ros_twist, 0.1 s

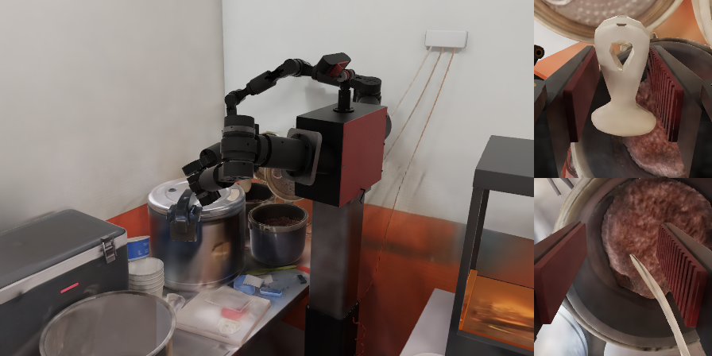R 623 -276 281, 2 -8 -100, -56 -83 5, 46. L 510 -272 339, 26 -79 -56, -88 4 -46, 33. Camera -763 1386 1045, 55 -76 -34, -81 -59 0

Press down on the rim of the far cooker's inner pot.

right_twist: {linear: {x: 0.024, y: 0.031, z: -0.051}, angular: {x: 0.14, y: -0.14, z: -0.38}}
right_gripper: {position: 0.048}
left_twist: {linear: {x: 0.007, y: -0.005, z: -0.053}, angular: {x: 0.02, y: -0.12, z: -0.05}}
left_gripper: {position: 0.000}
